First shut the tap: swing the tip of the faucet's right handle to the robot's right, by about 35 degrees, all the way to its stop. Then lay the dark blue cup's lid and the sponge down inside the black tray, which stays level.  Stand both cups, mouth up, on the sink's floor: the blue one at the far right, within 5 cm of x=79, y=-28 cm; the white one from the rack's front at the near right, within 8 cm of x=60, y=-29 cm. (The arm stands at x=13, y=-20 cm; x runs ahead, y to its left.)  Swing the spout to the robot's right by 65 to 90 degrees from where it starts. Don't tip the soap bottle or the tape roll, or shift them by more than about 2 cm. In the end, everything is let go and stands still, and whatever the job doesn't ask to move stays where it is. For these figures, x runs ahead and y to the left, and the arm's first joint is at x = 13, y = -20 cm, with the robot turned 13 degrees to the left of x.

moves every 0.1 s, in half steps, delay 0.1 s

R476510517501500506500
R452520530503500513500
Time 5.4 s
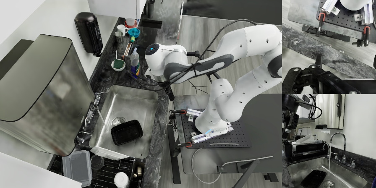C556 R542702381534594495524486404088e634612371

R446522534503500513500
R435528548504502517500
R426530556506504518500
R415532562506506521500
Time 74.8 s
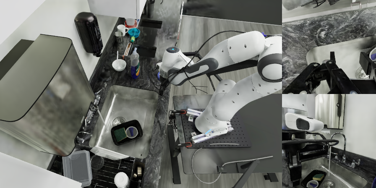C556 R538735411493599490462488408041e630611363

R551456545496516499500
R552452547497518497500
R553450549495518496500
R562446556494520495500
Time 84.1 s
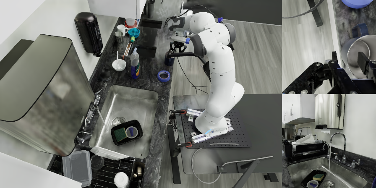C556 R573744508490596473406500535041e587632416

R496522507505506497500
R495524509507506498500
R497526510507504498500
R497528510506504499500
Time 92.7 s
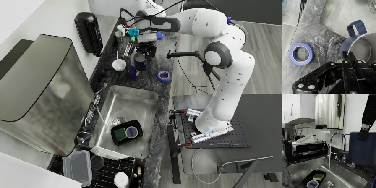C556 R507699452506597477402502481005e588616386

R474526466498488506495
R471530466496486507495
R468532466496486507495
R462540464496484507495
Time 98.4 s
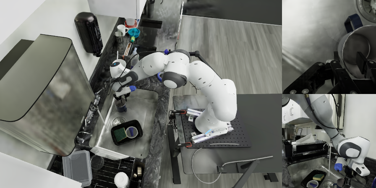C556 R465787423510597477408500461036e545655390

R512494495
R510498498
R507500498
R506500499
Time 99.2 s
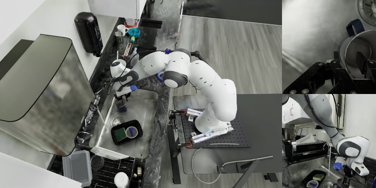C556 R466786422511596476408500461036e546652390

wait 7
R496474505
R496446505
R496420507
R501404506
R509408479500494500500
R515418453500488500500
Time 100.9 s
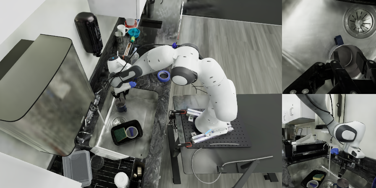C556 R465764409509597475412496453036e554638383

R536414371500474503500
R536414374500476503500
R538416378500476503540
R538416378500476503540
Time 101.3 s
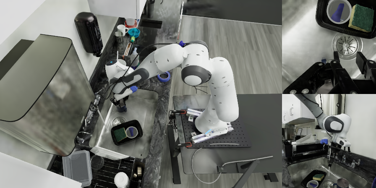C556 R467751388509596475419493442038e561629375

R538416378500476500540
R535416379503476497540
R534416380504478495532
R530416382505478497523
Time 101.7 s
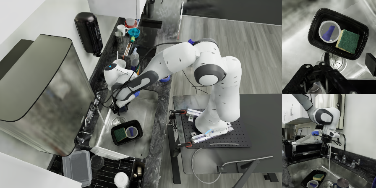C556 R471739368512596476428491431074e570622370

R528418384505478497514
R527418385505478497505
R524418385505478494500
R521416386505478494500
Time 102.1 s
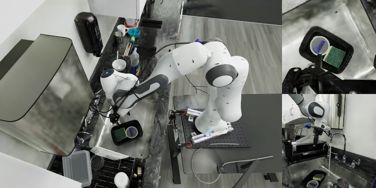C556 R475727348516596478438492422088e576618365

R514416385505478494500
R509416385507478495500
R503428396507482495500
R497438409505484497500
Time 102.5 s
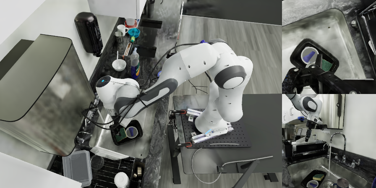C556 R479715329520596480449493415088e579617361

R493448420504486495500
R489466450504492495500
R483474448507496495500
R478480438508500494500
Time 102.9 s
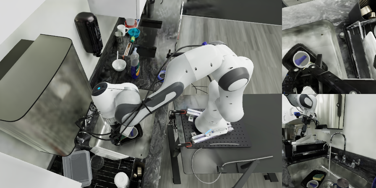C556 R480708318522596481455493411088e579617359

R474480422509500492500
R474486437508502494500
R465496432508502494500
R460506429508502491500
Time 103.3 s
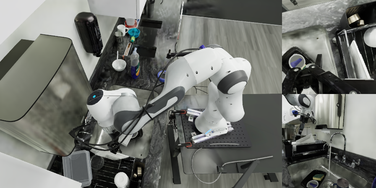C556 R480705307524596483456495410088e575619356

R455510419508502491500
R458512435508502494500
R454520434507502495500
R452524429507504495500
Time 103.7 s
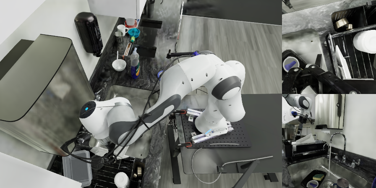C556 R477705296526595484457497410088e569624351

R448526424505504497500
R455524438505504497500
R459526443505504497500
R462526451505504497500
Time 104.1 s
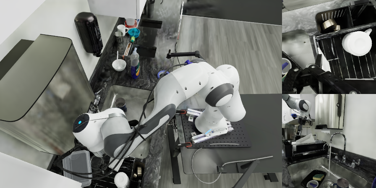C556 R474708286527595484457498410088e563629347

R464524455505504497500
R466522459504504498500
R468520466506504499500
R472516474506504499500
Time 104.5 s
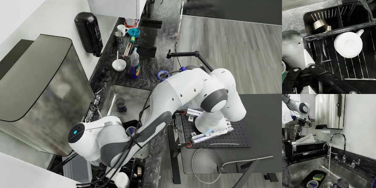C556 R471711280527595484457498410088e560634344

R478518482506504499500
R482520488504504498500
R485522490504504498500
R486524491504504498500
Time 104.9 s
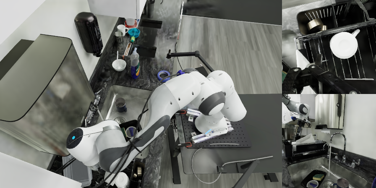C556 R471712277528595485457498410088e558636343

R485526490504504498500
R484520492504504498500
R482516493504506501500
R481512495504506501500
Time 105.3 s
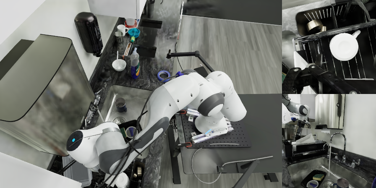C556 R471714277529595485457499410088e557637342

R483510496504506501500
R483510496504504501500
R481510498
R484510497
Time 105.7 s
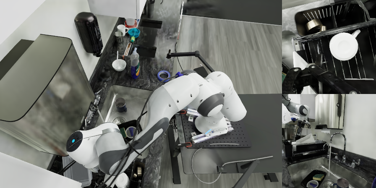C556 R470715277528595486456500410088e557638342

R490508497
R496504499
hold
R503496503
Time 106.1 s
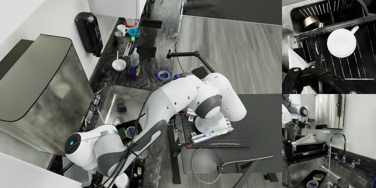C556 R468716276527595486455500411088e555640341

R503494503
R503496503
R503498503
hold
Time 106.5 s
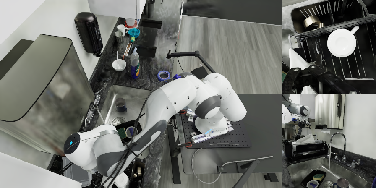C556 R469716276528595487455500411088e555640341

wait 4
R508520499500496500500
R517542496500490500500
R522560495500486500500
R519568492497484503500
R512558492496486505500
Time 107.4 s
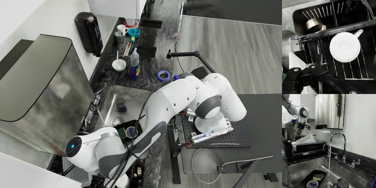C556 R472721276530595489459503409088e555640341

R508550494496490505500
R505542494496492505500
R502536494496494505500
R499528494498496506500
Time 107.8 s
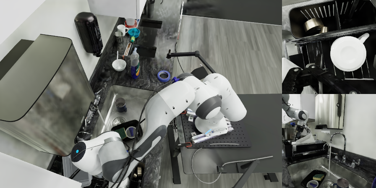C556 R474728275531594490462503408088e555640340

R497524495498496506500
R497524495496496507500
R497524495495498506500
R498526496496498505500
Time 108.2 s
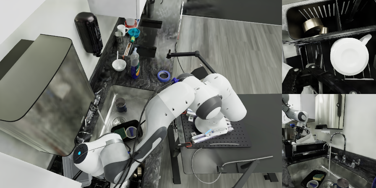C556 R475730275531595490462502408088e555640340

R501524496496498505500
R499518494496496505500
R497514495496496505500
R494510495495496506500
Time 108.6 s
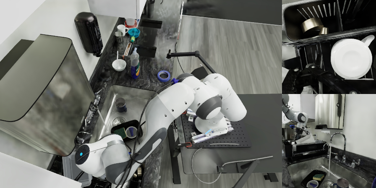C556 R476733275531594490462503408088e555640340

R493508496495498506460
R493506496495498506460
R495506496496498505460
R497502497497498503460
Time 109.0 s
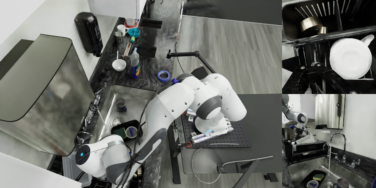C556 R475734274530595489462501407068e555640340

R498500499497498503460
R498500499499500502460
R500500500499500502460
hold
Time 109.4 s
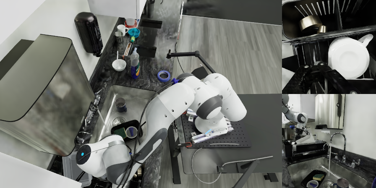C556 R475734274529595489463501407068e556640340

hold
hold
hold
hold
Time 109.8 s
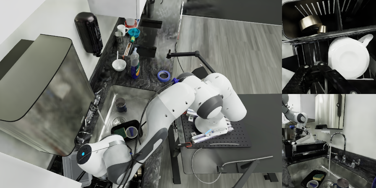C556 R475734275529595489463500407068e556639340

hold
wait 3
R500478497
R500454497
R500420497
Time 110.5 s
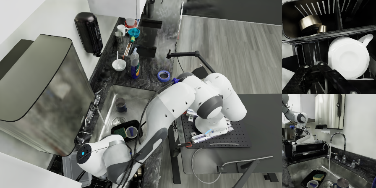C556 R475733275529595489463500407068e557639340

R501390498
R507366501
R509358505
R513380513498494493490
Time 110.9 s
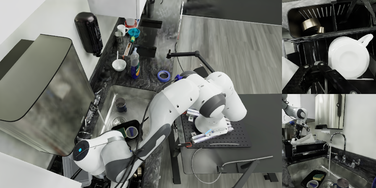C556 R474718273527596487465498407068e558636341

R516406518491486492490
R525434533484474492490
R530448548478464489490
R539454560473458488490
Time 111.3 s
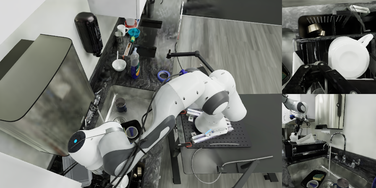C556 R475707275529594484474491404068e560633343

R546456566470456489490
R554458567469456490490
R559460567469456493490
R562466566468456495490
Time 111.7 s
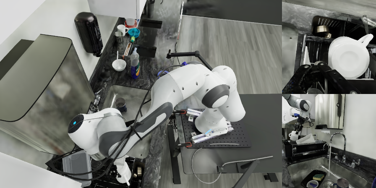C556 R478702284535590476495476403068e563630349

R565470566467456496490
R568476566467456496490
R568480569466458498490
R568486566464458499490
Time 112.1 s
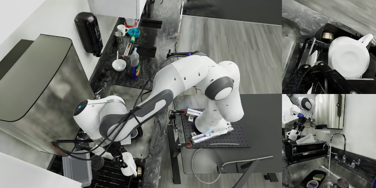C556 R484701294541585467517458411068e567624356

R566492565464458499490
R565500563463458501490
R564504560462460502490
R561512558462460502490
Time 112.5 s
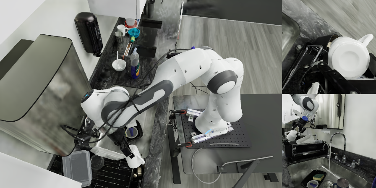C556 R490703301545580461533445424068e570622360

R559514554461460504490
R557518550459462505490
R554520547459462505490
R553524546458464507490
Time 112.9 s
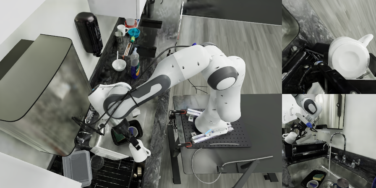C556 R495708309550574455548433443068e572620363

R550524543458464507490
R547526541457466509490
R542528540456466510490
R539530537454466512490
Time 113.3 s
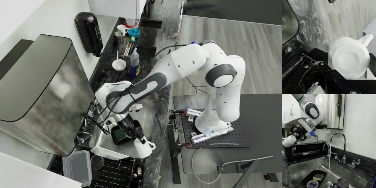C556 R501716316553567449560427466068e572621367

R535534536454466512490
R530536535454468512490
R529538534451470512490
R526538534451470512490
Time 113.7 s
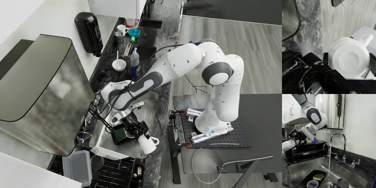C556 R506724323557560443570429495068e569622370

R525538533450472513490
R522538533450472513490
R523538532449474515490
R522536533449474515490
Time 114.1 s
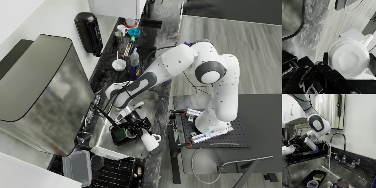C556 R510732329558553439575436516068e566625374

R522536533446474515490
R522534533446476515490
R521534535446476515490
R521534535446478518490
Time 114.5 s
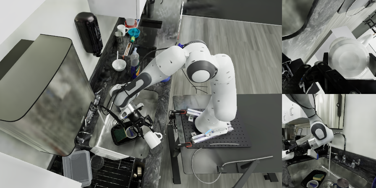C556 R513741334560544433578450537068e561630379

R519532536446478518490
R516532537447478521490
R515532535447478521490
R507534526457480514490
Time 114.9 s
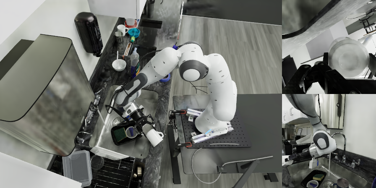C556 R517749339560535428580470552068e556636385

R499534517470484509490
R492530509479486503490
R491518505486488501490
R489512504489490501490
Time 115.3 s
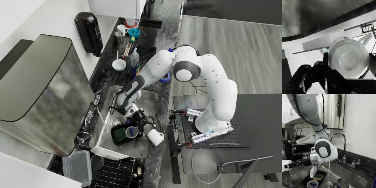C556 R519756340561530427579479557068e552642389

R488510505492490501490
R489508507494492501490
R489510507494492501490
R489510507494492501490
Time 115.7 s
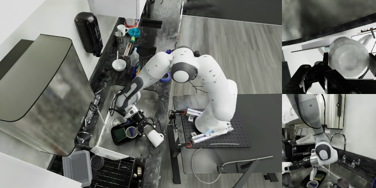C556 R519759340562528427579479558068e550646389

R488512505494492501490
R488514505496492502490
R488508505496492502490
R489506507496492502490e494524523
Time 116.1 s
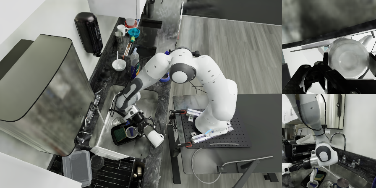C556 R519760340562528427578480559068e549647390

R489504507496494502490e495522522
R489504507496494502490
R488504508497494500520
R488502505499494502520
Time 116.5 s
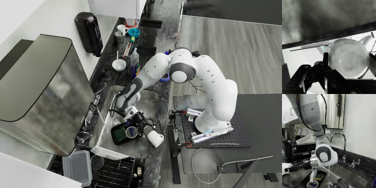C556 R518761340563528427578481560071e549648391

R488502505499496502520
R490498502498498499514
R496496502498500499505
R500494500
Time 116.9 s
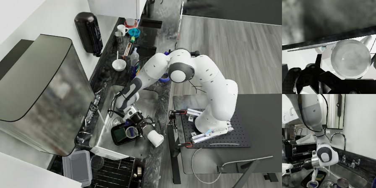C556 R517762341563528428577482561088e548649392

R503492500
R504492498
R506492499
R506492499
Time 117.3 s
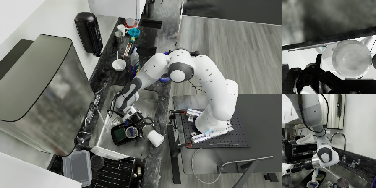C556 R517762341563528428577482561088e548650393

R504494501
R502496501
R502496501
hold
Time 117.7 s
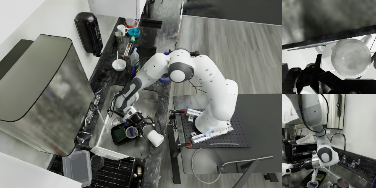C556 R517761341564527428577481561088e549648392

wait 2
R500490497514496509500
R499482494526492519500
R504482493538488529500
R509484486546486538500
R517488486549486541500
R521490487549486541500
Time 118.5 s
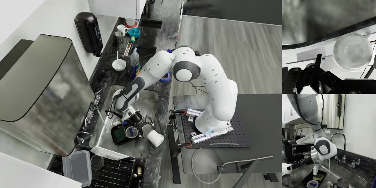C556 R515759340563547438576481562088e554639386

R525494492549488541500
R524498496548488539500
R524500499548488539500
R521500499548488539500
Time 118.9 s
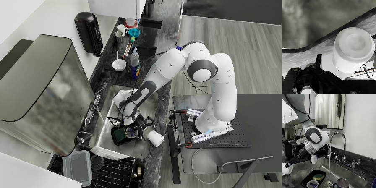C556 R517757338556569455575480563088e564627376

R518500500547488541500
R517500498547488541500
R516500500547488541500
R514498499547488541500
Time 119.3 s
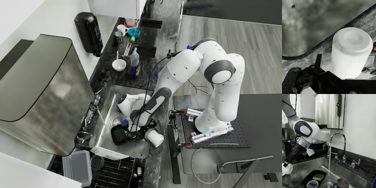C556 R518757338546586476574478563088e575619368

R514498499544488541500
R511496499544488541500
R510496498543488543500
R508498496541488541500
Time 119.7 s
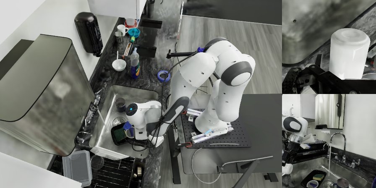C556 R519757337531595500574476563088e584615363

R508498494541488541500
R508498494539488540500
R508498491538488542500
R507498488537488540500
